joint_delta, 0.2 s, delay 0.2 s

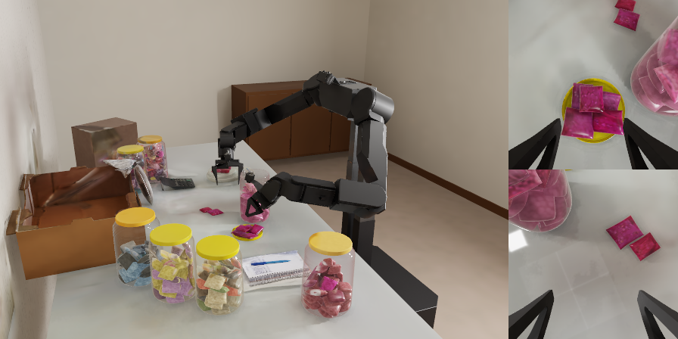R joints -54 34 66 -80 -59 34 57, 478 -96 99, 13 48 -87, 97 -26 0, 86. L joints 26 -35 -21 88 48 -33 -64, 476 211 102, 41 -49 -77, -77 -63 -1, 63. Camera 981 1630 809, -32 -88 -34, -94 34 0

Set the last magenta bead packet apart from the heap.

R362270579960715847232501 L500500500500500500500501
